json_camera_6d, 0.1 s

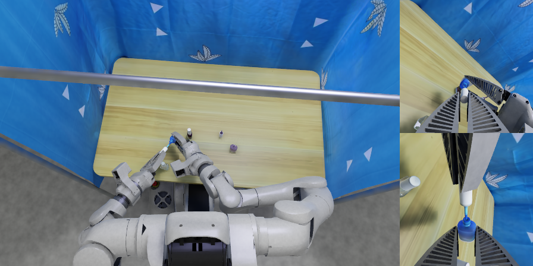R -101 21 1261, -48 -46 74, -18 -78 -60, 31. L -154 85 1195, 46 -60 65, 69 -22 -69, 14. Camera 1299, 0 -33 -94
{"right": {"position": [-0.101, 0.021, 1.261], "rotation": [-0.857, 0.423, -0.295, -0.177, -0.779, -0.602], "gripper": 0.031}, "left": {"position": [-0.154, 0.085, 1.195], "rotation": [-0.559, -0.768, -0.312, 0.687, -0.219, -0.693], "gripper": 0.014}}

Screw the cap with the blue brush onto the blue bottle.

{"right": {"position": [-0.101, 0.021, 1.261], "rotation": [-0.856, 0.424, -0.295, -0.178, -0.778, -0.602], "gripper": 0.000}, "left": {"position": [-0.153, 0.084, 1.196], "rotation": [-0.563, -0.764, -0.315, 0.689, -0.223, -0.689], "gripper": 0.000}}
